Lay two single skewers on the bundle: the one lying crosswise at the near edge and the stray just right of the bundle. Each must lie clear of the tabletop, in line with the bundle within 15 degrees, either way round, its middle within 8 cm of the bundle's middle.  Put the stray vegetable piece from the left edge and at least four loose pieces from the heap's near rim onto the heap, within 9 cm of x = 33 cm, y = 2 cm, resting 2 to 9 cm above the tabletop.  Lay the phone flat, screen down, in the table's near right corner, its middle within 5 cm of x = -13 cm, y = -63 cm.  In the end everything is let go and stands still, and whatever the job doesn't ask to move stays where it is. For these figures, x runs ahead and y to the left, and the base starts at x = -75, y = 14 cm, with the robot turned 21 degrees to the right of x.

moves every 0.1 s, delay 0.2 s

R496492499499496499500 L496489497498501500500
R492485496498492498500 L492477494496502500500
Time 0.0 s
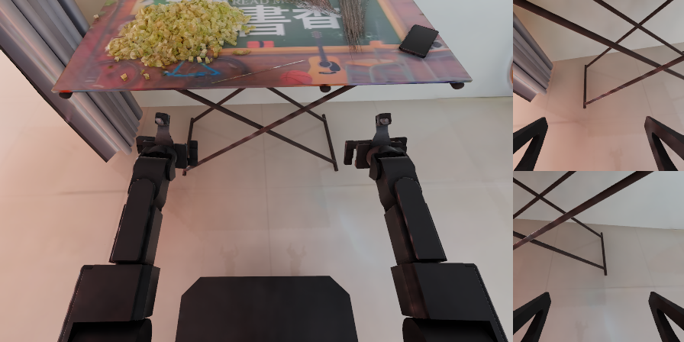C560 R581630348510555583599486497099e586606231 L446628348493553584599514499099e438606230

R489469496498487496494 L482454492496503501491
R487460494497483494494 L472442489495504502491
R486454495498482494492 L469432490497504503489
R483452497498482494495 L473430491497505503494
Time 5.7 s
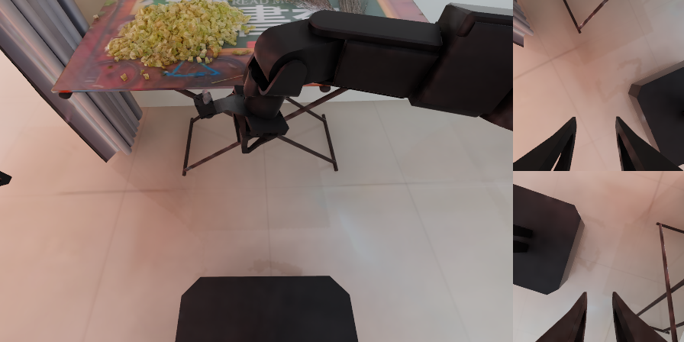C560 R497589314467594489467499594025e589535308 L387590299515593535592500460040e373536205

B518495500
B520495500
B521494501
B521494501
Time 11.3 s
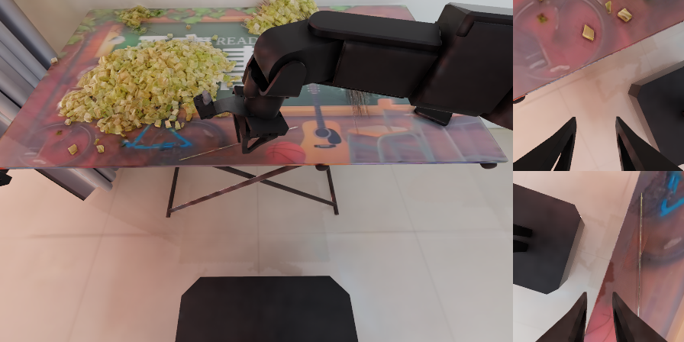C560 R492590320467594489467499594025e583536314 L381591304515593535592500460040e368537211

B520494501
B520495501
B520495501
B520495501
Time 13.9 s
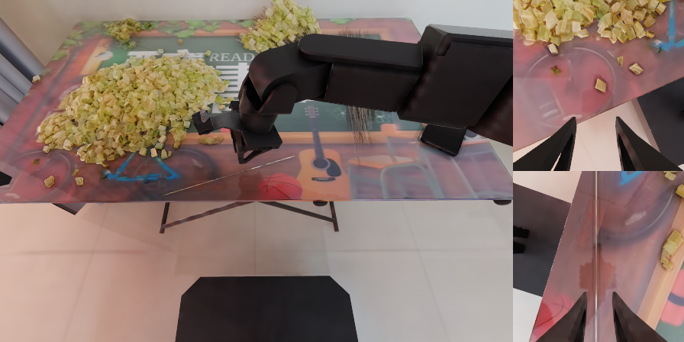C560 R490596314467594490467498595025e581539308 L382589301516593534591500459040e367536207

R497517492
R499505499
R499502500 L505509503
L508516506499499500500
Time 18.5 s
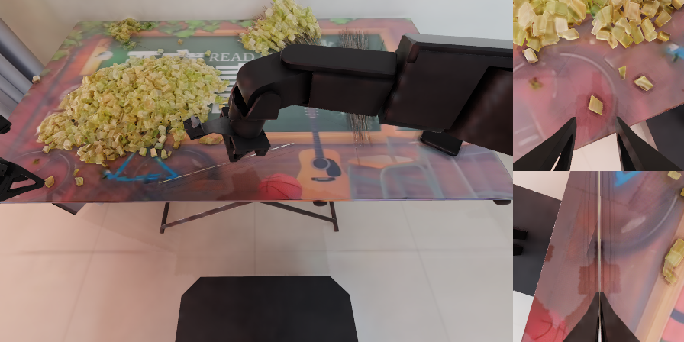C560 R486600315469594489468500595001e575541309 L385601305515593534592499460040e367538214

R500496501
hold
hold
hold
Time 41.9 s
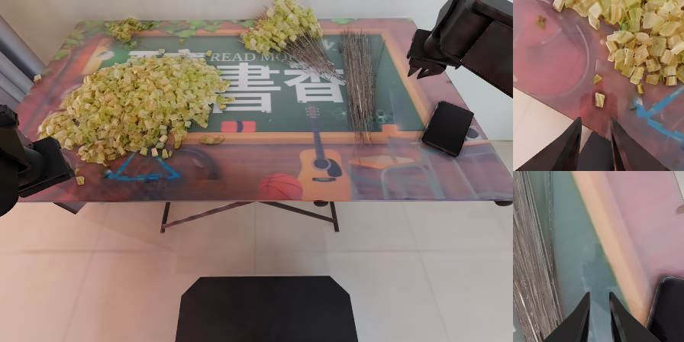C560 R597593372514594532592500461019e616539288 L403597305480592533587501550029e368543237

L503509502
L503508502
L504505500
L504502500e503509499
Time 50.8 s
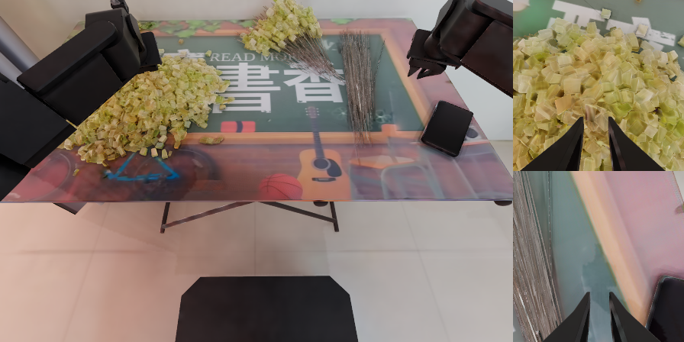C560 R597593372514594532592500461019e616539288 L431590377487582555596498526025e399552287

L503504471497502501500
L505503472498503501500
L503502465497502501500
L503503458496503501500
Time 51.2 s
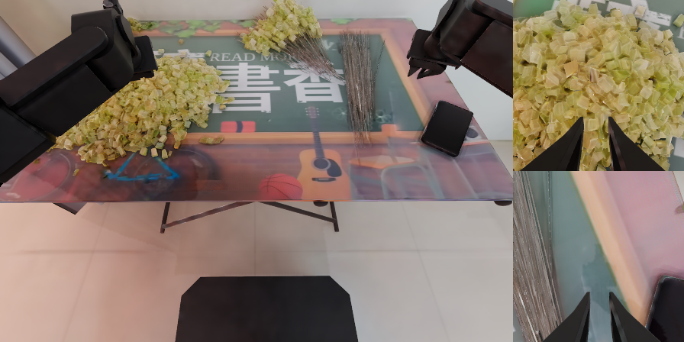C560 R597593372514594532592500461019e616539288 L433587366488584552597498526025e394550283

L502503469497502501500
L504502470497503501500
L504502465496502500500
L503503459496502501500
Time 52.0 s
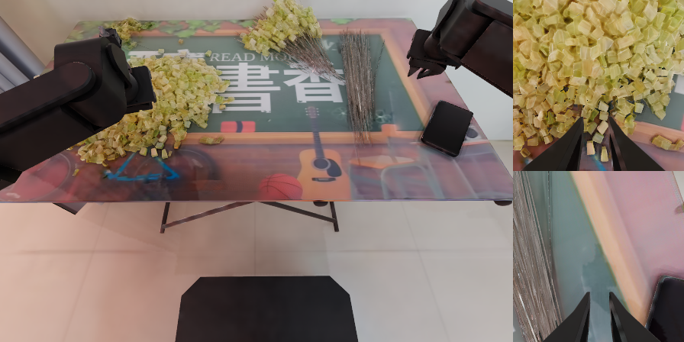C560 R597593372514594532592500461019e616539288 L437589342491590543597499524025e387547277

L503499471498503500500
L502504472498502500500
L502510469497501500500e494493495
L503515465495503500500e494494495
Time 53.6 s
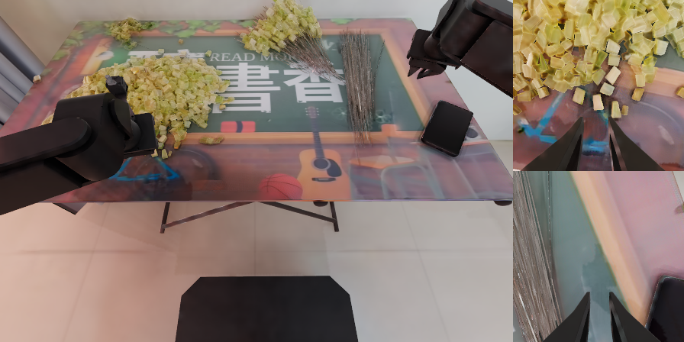C560 R597593372514594532592500461019e616539288 L439599323492592538598500521025e384549271

L501504499
L501504498
L501504498
L502504498
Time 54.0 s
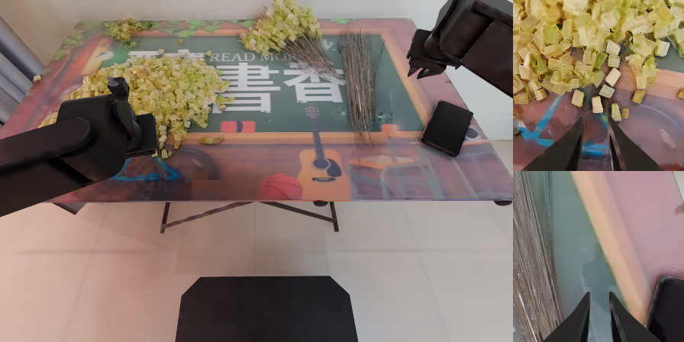C560 R597593372514594532592500461019e616539288 L439600323492592537598500521025e384549271

L502502499
hold
hold
hold
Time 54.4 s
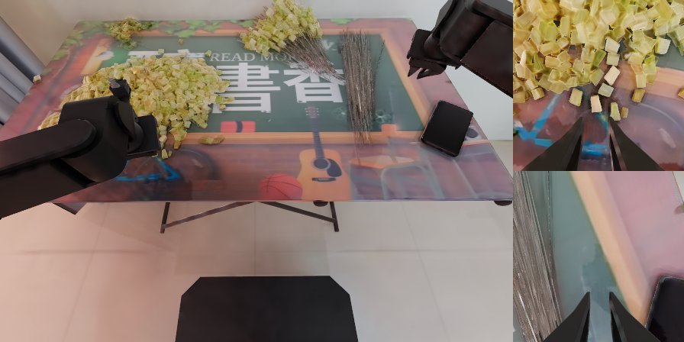C560 R597593372514594532592500461019e616539288 L440601323493593537598499521025e384550271

L499506502
L498509505
L497511506
L498508506
L498504504
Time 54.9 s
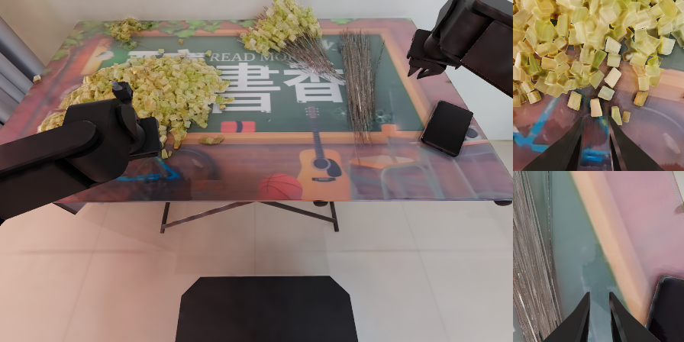C560 R597593372514594532592500461019e616539288 L439603324493593537598499520025e384551270

hold
L500502501
L500505501
L500508501
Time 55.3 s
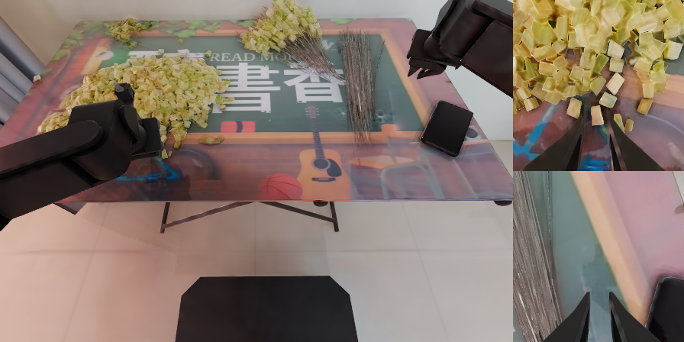C560 R597593372514594532592500461019e616539288 L439605325493593537598499521025e385553270

L500508502
L500505502
hold
Le501505498
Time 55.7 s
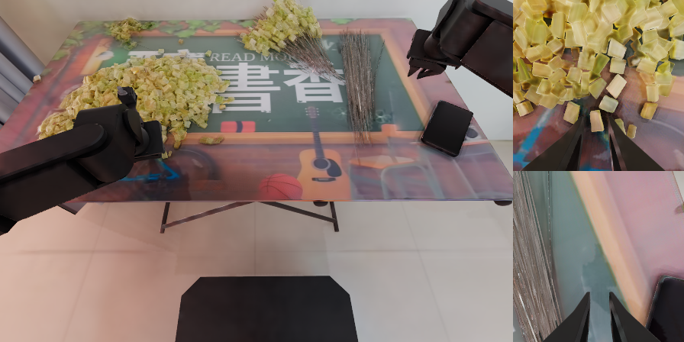C560 R597593372514594532592500461019e616539288 L439607326493593537598499521025e385554269

Le501505498
hold
hold
hold
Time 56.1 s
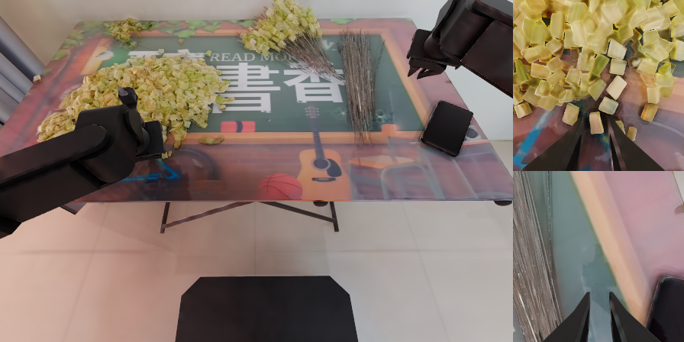C560 R597593372514594532592500461019e616539288 L439608326493593537598499521025e386556269

hold
L499499500499500501482
L499499500499500501482
L500500501500501501492
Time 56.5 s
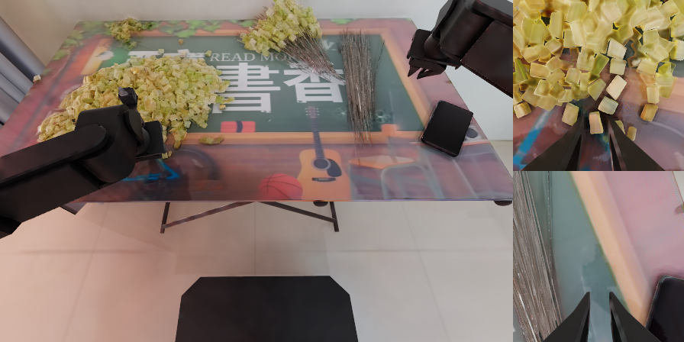C560 R597593372514594532592500461019e616539288 L439608326493593536598499521020e386556269

hold
hold
hold
L500488502
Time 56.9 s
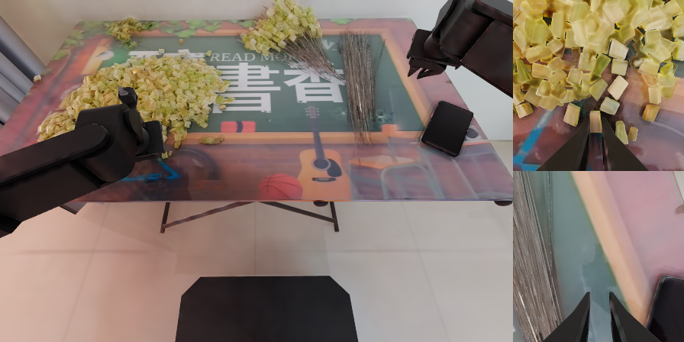C560 R597593372514594532592500461019e616539288 L439608326493593536598500521011e386555269

L499476503501500500490
L493466522506500500490
L487464535507500501490
L479472538506497502490
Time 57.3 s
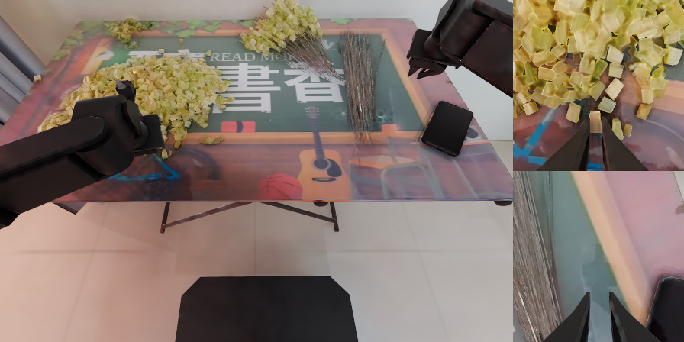C560 R597593372514594532592500461019e616539288 L439603328493593536598500520011e386553271

L476478538506495502490
L479485533504496501490
L485490522503497500490
L487490525504497500490
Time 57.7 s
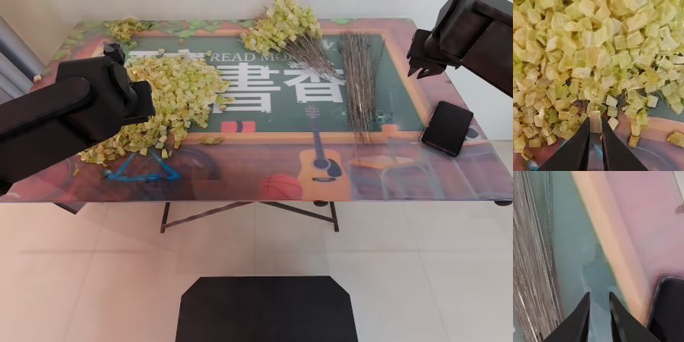C560 R597593372514594532592500461019e616539288 L435594341491590543598501520011e386548275

L489493529504498500490
L485490536505497500490
L489492524504497500490
L488497524504497500490
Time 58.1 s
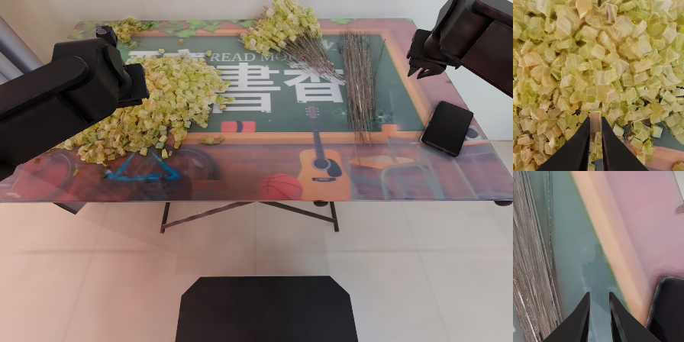C560 R597593372514594532592500461019e616539288 L430591352488587548598501522011e387547276

L489500529504499500490
L487501530503497499490
L487499525503496499490
L492498514502497499490
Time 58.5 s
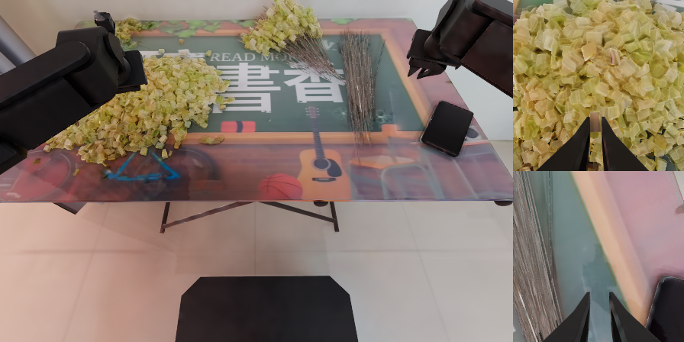C560 R597593372514594532592500461019e616539288 L427591363487584553597501522011e389547279

L494499511
L495500512502499499490
L494499513503498499490
L495499511
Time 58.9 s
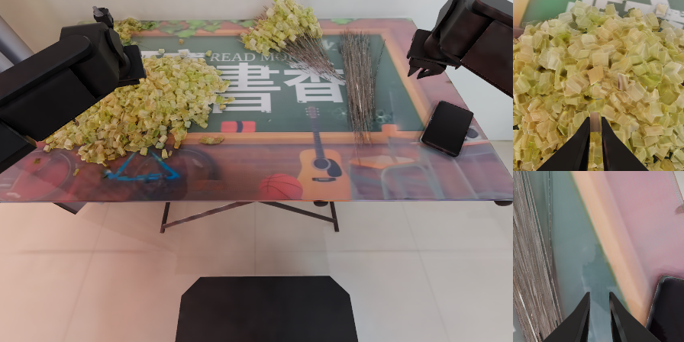C560 R597593372514594532592500461019e616539288 L424592369485582555597501524011e391548281

L496500509
L496499508501499499490
L497498508
L497498508502499499490
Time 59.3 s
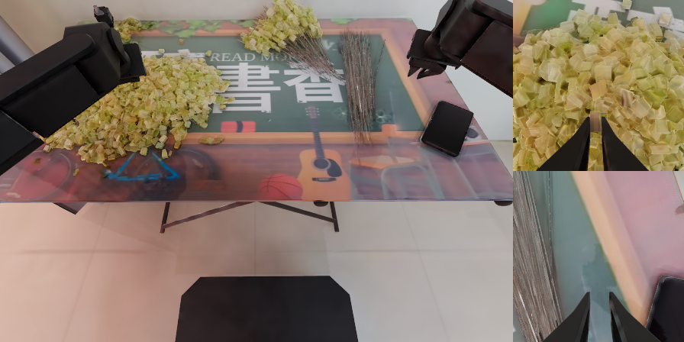C560 R597593372514594532592500461019e616539288 L422593373485581556597501525011e392548282

L497498508
L499498504
L499497502
L500496502
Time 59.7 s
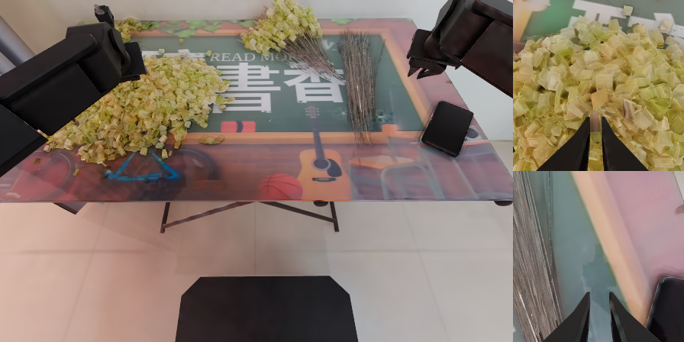C560 R597593372514594532592500461019e616539288 L421593375484580557597501525011e393549283

L500496502
L500496502
L500497501
hold
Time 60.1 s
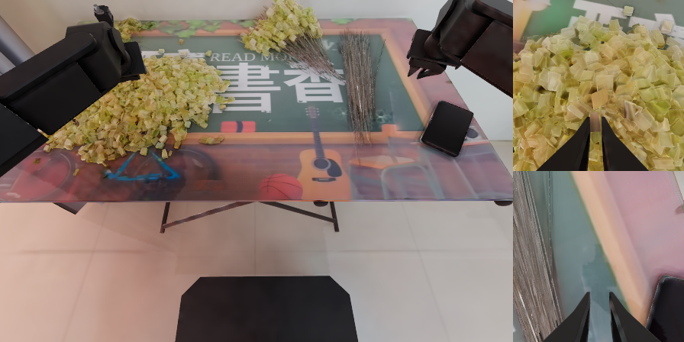C560 R597593372514594532592500461019e616539288 L421593375484581557597501526011e393549283

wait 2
L500500500500500500515
L500499500500500500515
L500500500500500500513
hold
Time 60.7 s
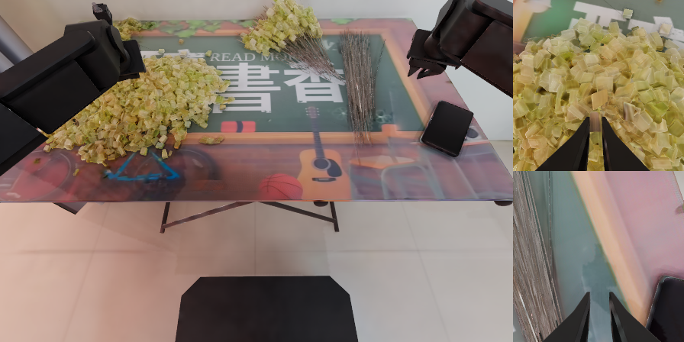C560 R597593372514594532592500461019e616539288 L421592375485580557597500526017e393549283

hold
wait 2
L501492494499501500500
L502484488
L505484476499504500500
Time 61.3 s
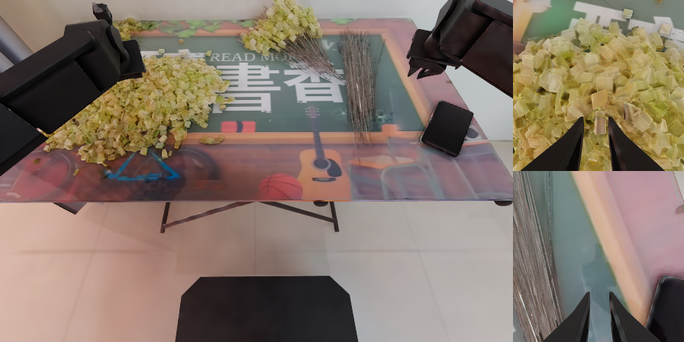C560 R597593372514594532592500461019e616539288 L421592375485581557597500526024e393548283

L501491466497504501500
L499499461496504501500
L504506459495505501500
L505507456494505501500
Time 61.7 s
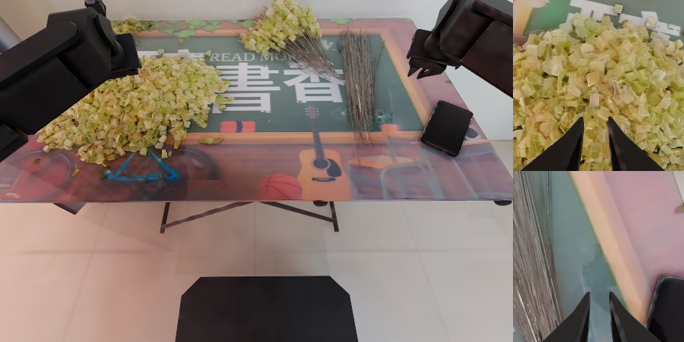C560 R597593372514594532592500461019e616539288 L424586367488582555597498523024e389546280

L505504456495505501500
L501503471497504501500
L502505470496504501500
L502505463494503501500
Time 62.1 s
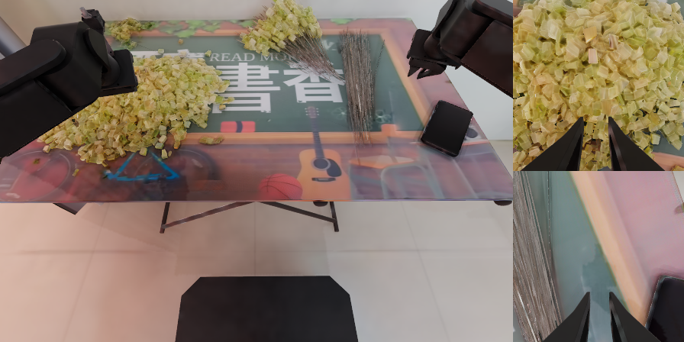C560 R597593372514594532592500461019e616539288 L428586354492585551598498518024e384545274

L503505456494505502500
L500504471497504502500e490498485
L501504471496504501500
L501504464495503501500
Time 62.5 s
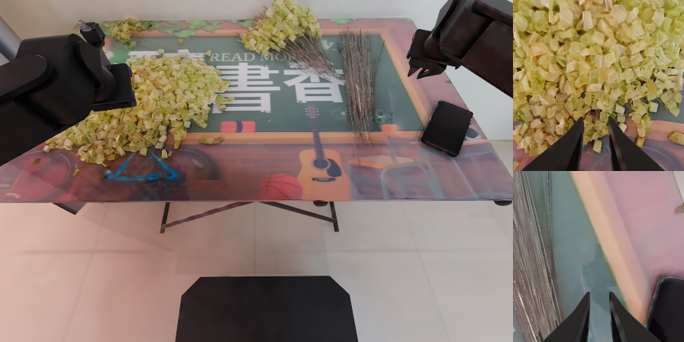C560 R597593372514594532592500461019e616539288 L430587342495588547599499514024e381543270

L501500458496504501500
L500502471497503501500
L501511472496503501500
L501516471496503501500
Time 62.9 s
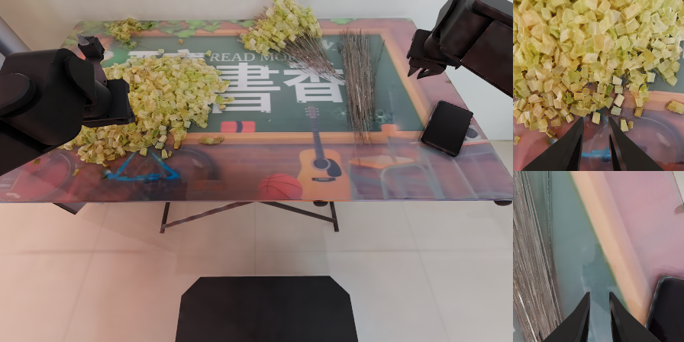C560 R597593372514594532592500461019e616539288 L432587331497591542600498510024e378543265

L501519468495504501500
L498513477496502502500e494493493
L496513489498501502500e497495497
L495512498
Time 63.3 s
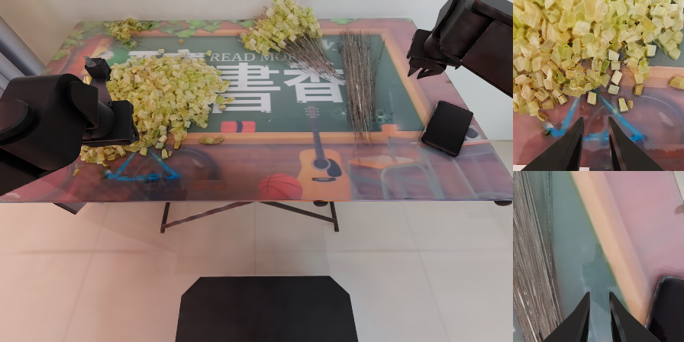C560 R597593372514594532592500461019e616539288 L435592323500592538600498506024e377544263

L493514499
L493516498497499501500
L493514498497499501500
L494511501
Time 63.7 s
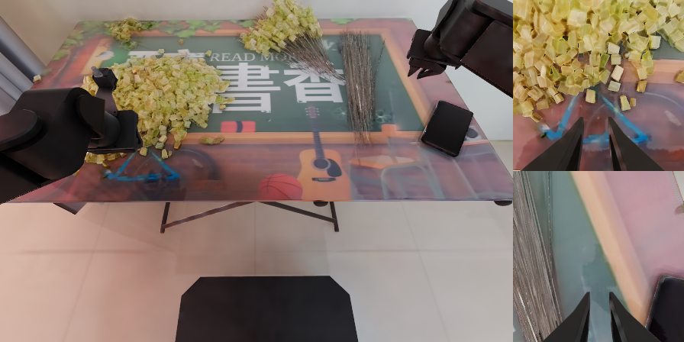C560 R597593372514594532592500461019e616539288 L435595322499592538600499504024e377544262

L496511501
L498512500
L500512499
L500509498
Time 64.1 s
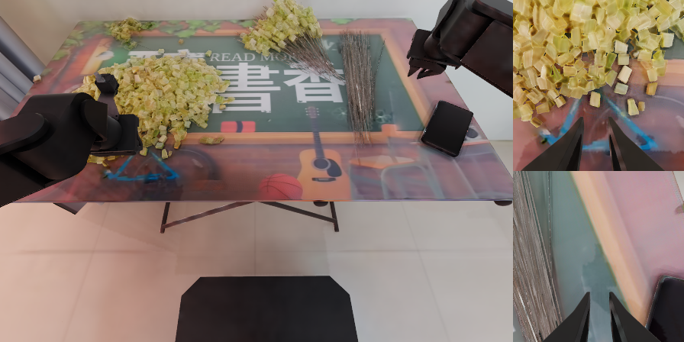C560 R597593372514594532592500461019e616539288 L433598323498593538600500505024e377545262

L499506498
L499504498
L499504498
L499504498
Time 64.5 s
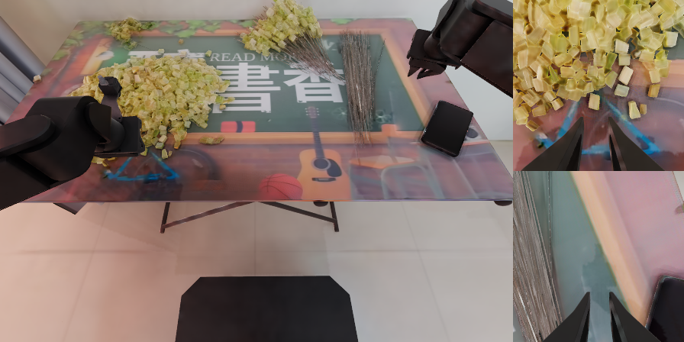C560 R597593372514594532592500461019e616539288 L433600323498593538600500505024e377546262

L499504498
L500503498
L500502499
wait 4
L500505503500501500500
L500509506500502500500
L498510506500502500500
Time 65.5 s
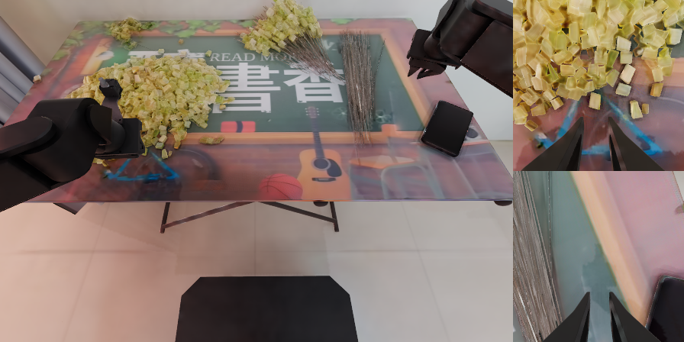C560 R597593372514594532592500461019e616539288 L433601323498593537600500504024e377546262

L498508506
L497504503
L499501501
hold
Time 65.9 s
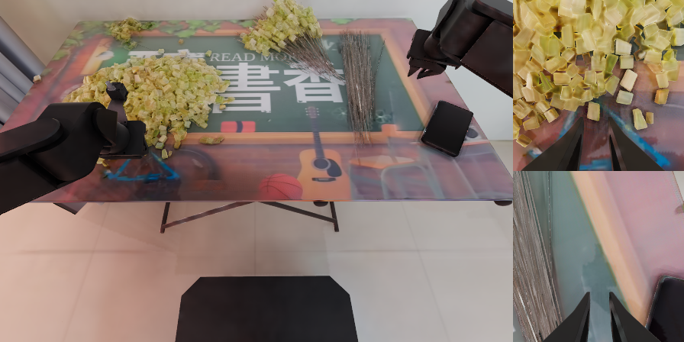C560 R597593372514594532592500461019e616539288 L433605325500593537600500502024e378547262

L500503501
L500505502
L500508502
L499507502
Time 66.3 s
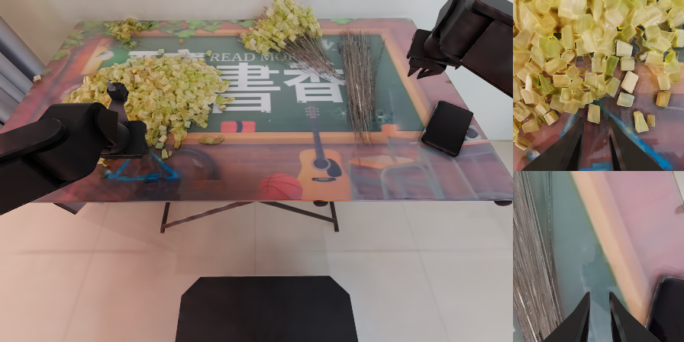C560 R597593372514594532592500461019e616539288 L433605326500593537600500502024e378548262

L499505501
L499502500
hold
hold
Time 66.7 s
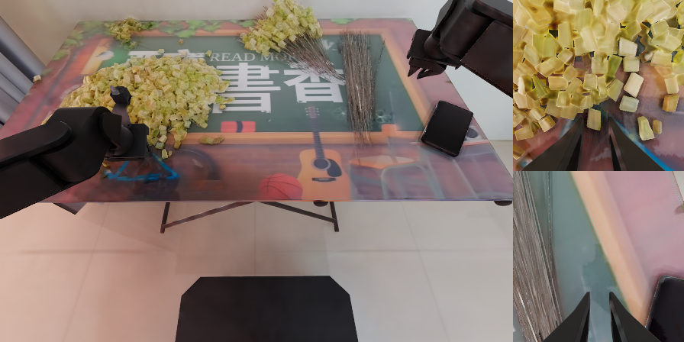C560 R597593372514594532592500461019e616539288 L433608326499593537600500502024e378549262

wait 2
L500500500500500500482
L500499501500500500482
L500500500500500500493
L500499501500500500495
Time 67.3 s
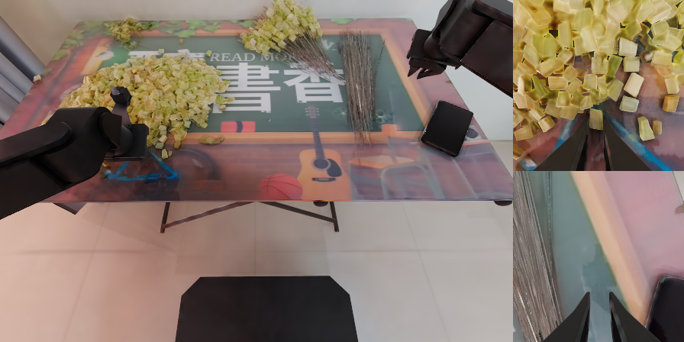C560 R597593372514594532592500461019e616539288 L433608326499593537600500502013e378549262

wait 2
L500489502
L500478503
L499467521502504500490
L497461535503507500490
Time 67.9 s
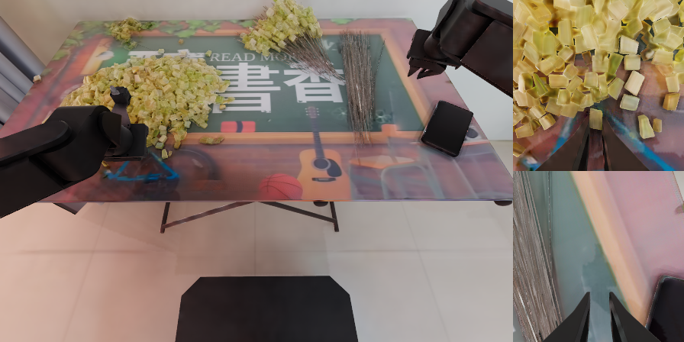C560 R597593372514594532592500461019e616539288 L433607326499594535600500503012e378548263

L489469541502504501490
L488479540501502501490
L492486536500503501490
L495491523
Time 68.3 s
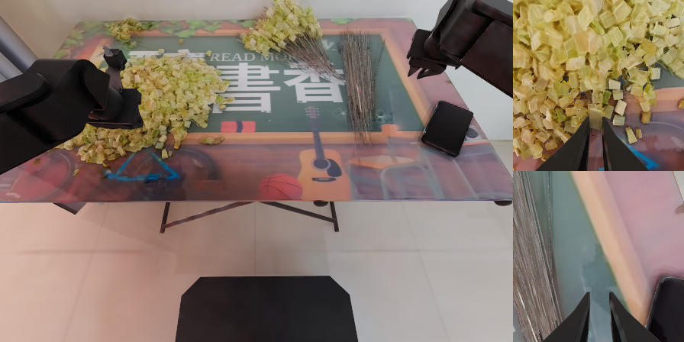C560 R597593372514594532592500461019e616539288 L433594338503593537600499493012e379542267

L493492524501501500490
L495493530500504500490
L493490540501503500490
L493492526
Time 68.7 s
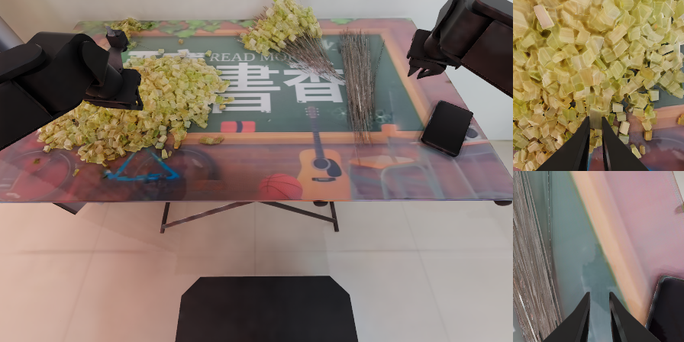C560 R597593373514594532592500461019e616539288 L432592348506593536599499486011e381540272

L491499524500500501490
L494501528500504501490
L494500532500503500490
L493501525
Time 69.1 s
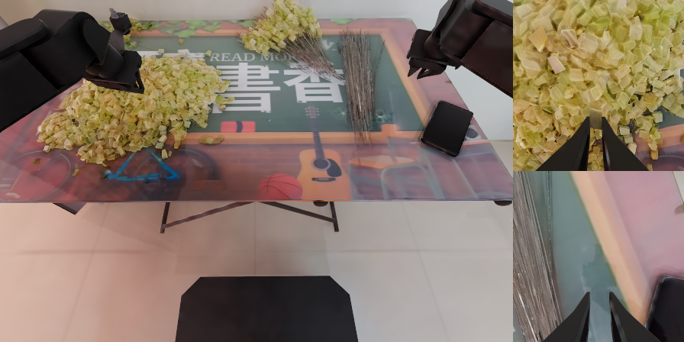C560 R597593373514594532592500461019e616539288 L431590359508593536598499481011e384539277

L492505519499500501490
L495505515
L495504512500501501490
L496502510
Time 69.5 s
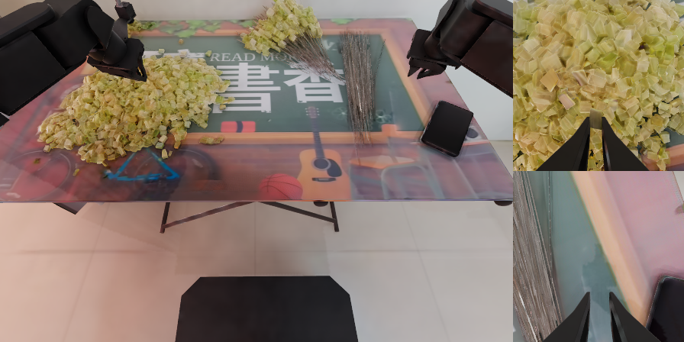C560 R597593372514594532592500461019e616539288 L430590369510593536597498477011e389539282

L496502508499501501490
L498501508
L498501508
L497502508500501501490
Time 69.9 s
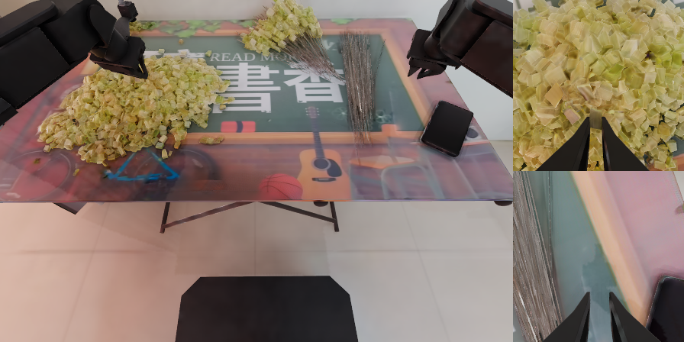C560 R597593372514594532592500461019e616539288 L429591372511593536597498475011e391539285

L498501506
L498500503
hold
hold
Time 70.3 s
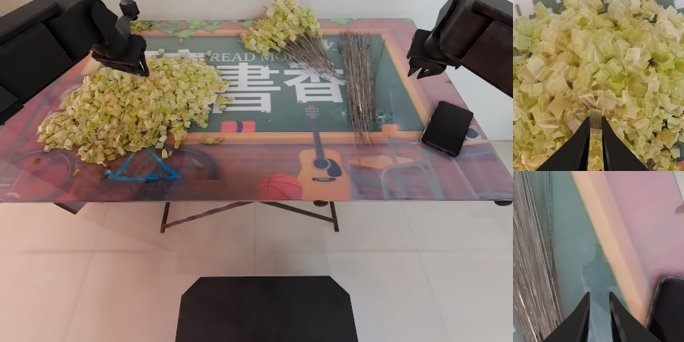C560 R597593372514594532592500461019e616539288 L429592375511593536597498474011e392538286

hold
hold
hold
hold
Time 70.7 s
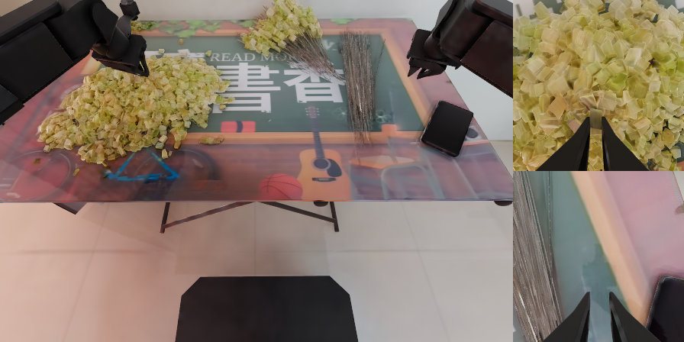C560 R597593372514594532592500461019e616539288 L429592375511593536597499474011e392538286

L499500500500500500515
L499500500500500500515
L499500500500500500513
hold
hold
